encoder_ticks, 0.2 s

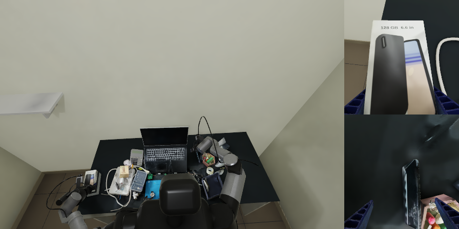R joints -88 -53 96 -67 -89 43 -56, 567 -245 121, 44 4 -90, 10 -100 0, 94. L joints 6 49 33 -67 77 51 133, 336 651 90, 70 10 -71, 14 -99 0, 88. Camera -97 1 1313, 68 -2 -73, -5 -100 -2
1049,1444,3137,1289,1039,2541,1416,94,2113,2610,2427,1291,2926,2628,3563,88

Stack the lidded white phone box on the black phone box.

1080,1508,3125,1400,1010,2529,1358,80,2119,2613,2429,1282,2926,2631,3555,103
